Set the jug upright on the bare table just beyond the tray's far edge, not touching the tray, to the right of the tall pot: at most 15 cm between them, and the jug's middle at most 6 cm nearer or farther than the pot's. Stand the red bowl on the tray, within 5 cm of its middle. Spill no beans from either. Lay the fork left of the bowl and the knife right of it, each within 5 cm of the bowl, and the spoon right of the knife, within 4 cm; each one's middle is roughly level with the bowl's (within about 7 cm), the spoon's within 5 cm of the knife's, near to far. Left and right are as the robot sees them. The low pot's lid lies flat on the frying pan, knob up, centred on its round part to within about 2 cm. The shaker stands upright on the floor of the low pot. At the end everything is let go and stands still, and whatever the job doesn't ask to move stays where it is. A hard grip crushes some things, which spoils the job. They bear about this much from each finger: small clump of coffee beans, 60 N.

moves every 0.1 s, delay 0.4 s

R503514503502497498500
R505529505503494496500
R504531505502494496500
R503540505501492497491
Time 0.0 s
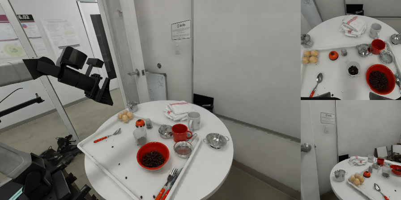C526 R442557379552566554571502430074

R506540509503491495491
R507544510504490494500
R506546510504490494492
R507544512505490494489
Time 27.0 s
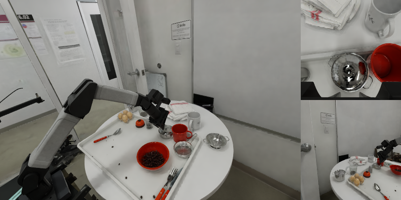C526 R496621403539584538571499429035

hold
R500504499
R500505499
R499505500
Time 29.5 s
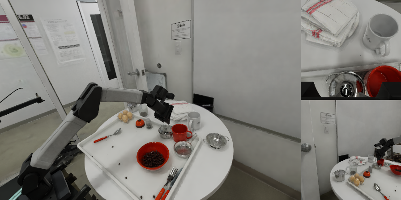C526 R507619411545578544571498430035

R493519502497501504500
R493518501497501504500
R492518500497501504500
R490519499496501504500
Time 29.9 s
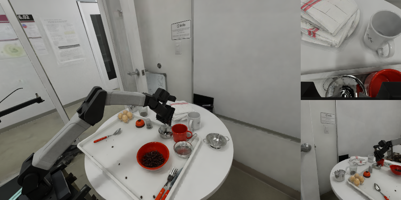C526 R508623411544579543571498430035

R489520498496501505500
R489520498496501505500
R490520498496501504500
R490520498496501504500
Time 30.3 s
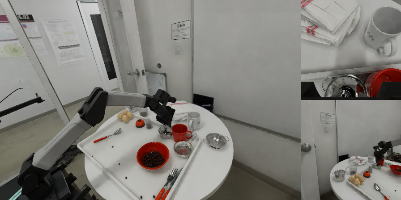C526 R507624411544579543572498430035

R490520498496501505500
R490520498496501505500
R490519498496501504500
R491516498497502504500
R494507499498501502500
hold
R499501498
R499501498
R499501498
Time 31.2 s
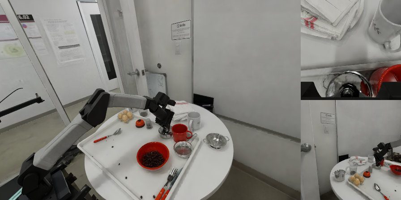C526 R505629411541582541572499430035

hold
hold
hold
hold
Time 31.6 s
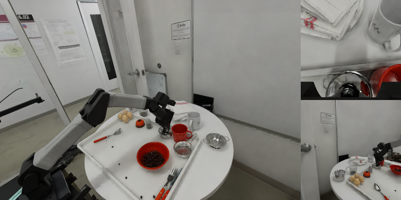C526 R505629411541582541571499430035

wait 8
R500501499500500501465
R500501499500500501465
R500501498499500501480
R500501498499500500488
R500501498499500500488
R500502498499500500488
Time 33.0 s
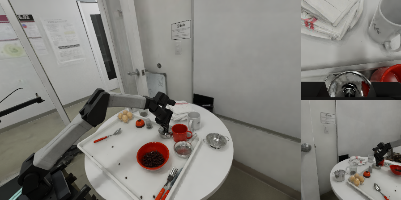C526 R505629412541582541571499430012

R501495499500500500490
R503489500501500499490
R505479502502500497490
R507468503503500495490
R507455507505500493490
R508442512506499491490
R498442504506501492490
R489442498507503491490
R488446487507505491490
R499449485509507489490
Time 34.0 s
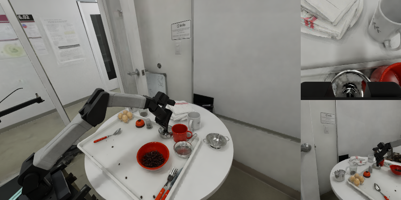C526 R504628411540583539571499429012

R514451493512507487490
R525455489512507486490
R533457482512507486490
R535458478512506487490
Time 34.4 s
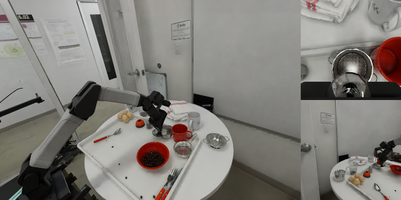C526 R492624401536588532569498428012

R539460477511506487490
R542462479511504487490
R542464481510502486490
R543470483510502487490
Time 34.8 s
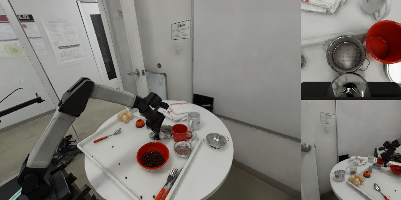C526 R492624391537588529564499423012

R543475486510501488490
R542478491510500488490
R540480498509499488490
R539484504509499488490
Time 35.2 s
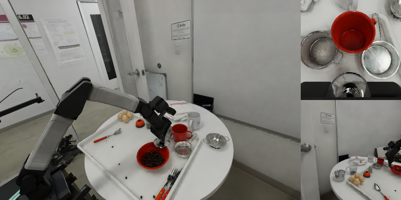C526 R498624378540588525557498418012

R537488508509499489490
R534491509508499490490
R532490511508498490490
R531490509508498490490
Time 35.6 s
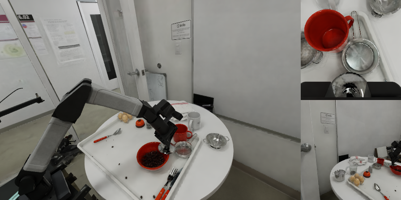C526 R504623369542588523553497415012

R530491507507499490490
R529493506507499491490
R529494505506499491490
R528494505506499491490
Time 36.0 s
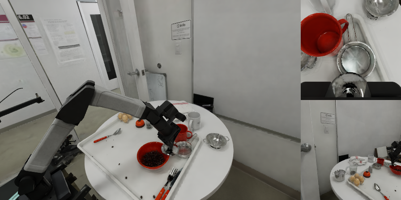C526 R506625369542587524552498415012

R526493505506499491490
R523492506506499491490
R522492507505499491490
R522492508505498491490
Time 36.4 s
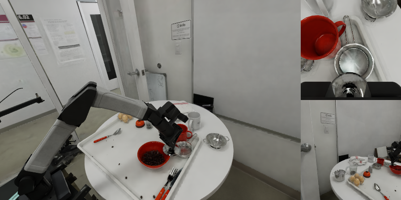C526 R508626369543587524552499414012

R522491508505498491490
R521491507505498492490
R518490507505499493490
R515490507504499494490
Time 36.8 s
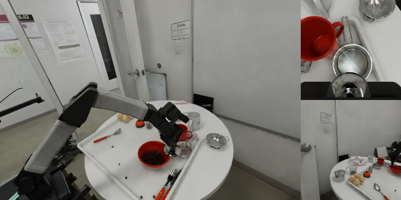C526 R509626368543587525551499414012

R510491507503499495490
R505494506502499497490
R501497504
R499498502
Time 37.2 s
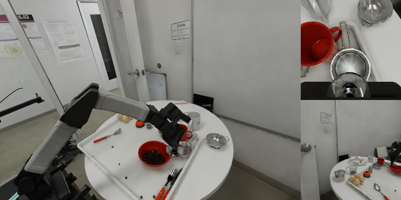C526 R513625369547584527552499414012

R499499501
hold
hold
hold
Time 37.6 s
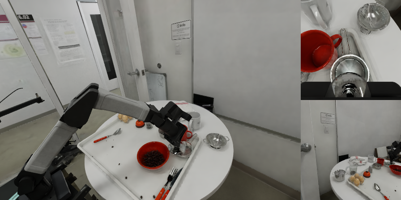C526 R515624370549582529552499415012

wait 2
R510501507
R519504513500499499490
R517505512
R508513508
R500519506498500505490
R500521507498499505490
R497520506498499506490
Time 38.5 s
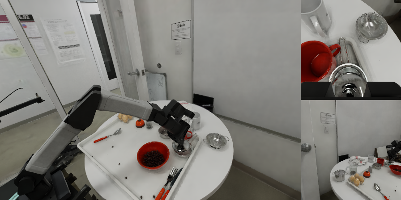C526 R523622373554578531552498415012

R493516505498499506490
R490514503498499506490
R487515502498499506490
R488515503498499505490
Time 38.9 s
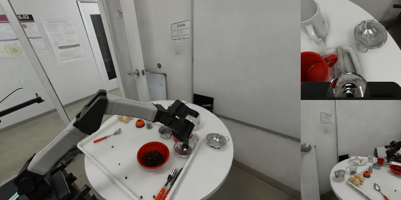C526 R527626375554578531552498415012

R487516502498499506490
R485517501498500506490
R484518501498499506490
R485516501498500506490
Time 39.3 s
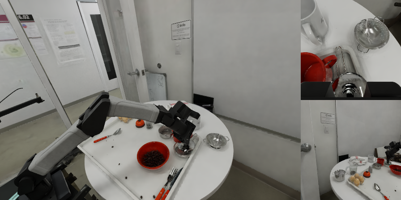C526 R527627375553579531552498415012

R485516501498500506490
R485516501498500506490
R485516501498500506490
R485516501498500506490
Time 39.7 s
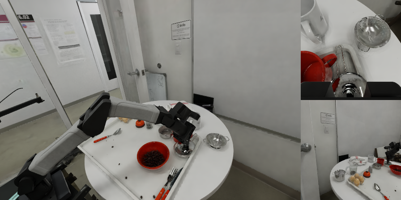C526 R527628375553579531553498415012

R486516500498500506490
R487515498498500505490
R490511497498500504490
R495505497
R499501497
R498501497
R498501498
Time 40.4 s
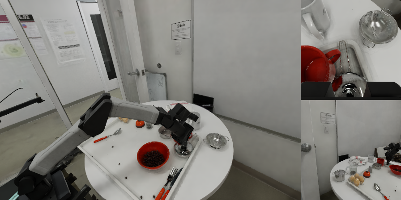C526 R524632376550581530554499416012

R499501498
R499501498
R499501498
R499501498
R499501498
R499501498
R499501498
R499501498
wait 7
R500500500500500500518
R500500500500500500518
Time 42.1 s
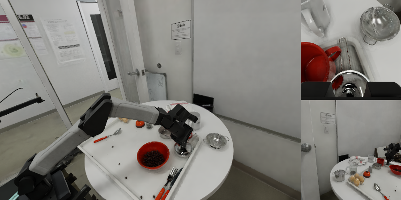C526 R523632375549582530554499416012

R500500500500500500517
hold
R502499501
R502499501
R502499501
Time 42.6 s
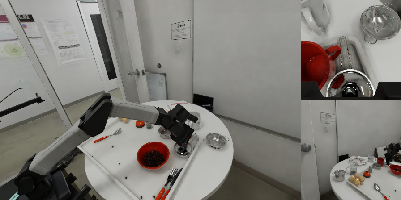C526 R523632375548582530554499416031

R502499501
R505487502501500497500
R509474503502500495500
R512460504503500492500
R515446506504500490500
R501441508504498491500
R488436509503496491500
R485435511504495491500
R486438523504495489506
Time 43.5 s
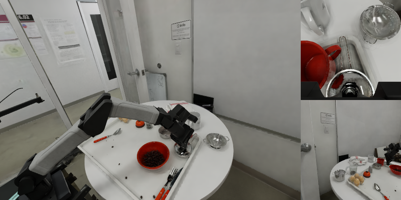C526 R523632375548583530554499416030

R485446533505495488506
R481455536504495489500
R482460539505496488500
R488459540506498487500
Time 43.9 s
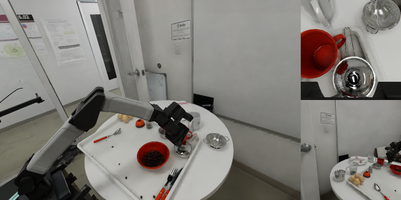C526 R514625374544585529555500416032

R493457538507500485500
R495455540508501484508
R495455542508501484508
R496456544509501484500
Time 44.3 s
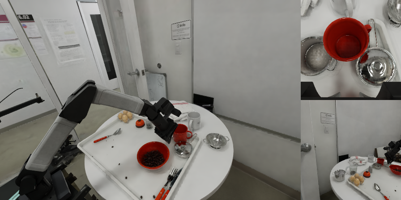C526 R499625382537588530561501421036

R495459545509501485500
R493461545509502485500
R493461544509502486500
R492461545510502486507
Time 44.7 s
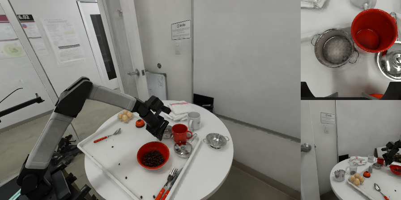C526 R489625390537588530563500422044

R492461546510501487507
R492461545511501487500
R492461546511501488500
R493462545511501488500
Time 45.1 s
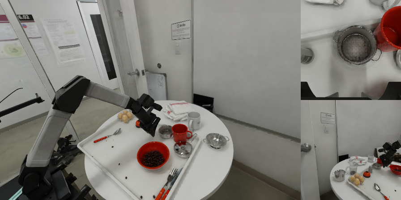C526 R479626399537588529564498423047

R495462542511501489500
R499463539511501489500
R507463532511502489500
R509464530511501490507
